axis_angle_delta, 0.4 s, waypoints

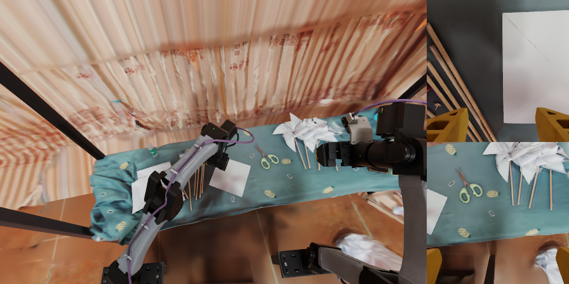R 273 -356 324, 48 -1 -88, -1 -100 1, 93. L 381 -4 59, 2 3 -100, -44 -90 -3, 52. Camera 46 20 835, 50 -3 -87, -8 -100 -1

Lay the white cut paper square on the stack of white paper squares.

right position: 0.0 0.0 0.0
left position: -0.3 -0.7 0.3; rotation: -0.83 0.42 0.37 2.5; gripper: 5.2
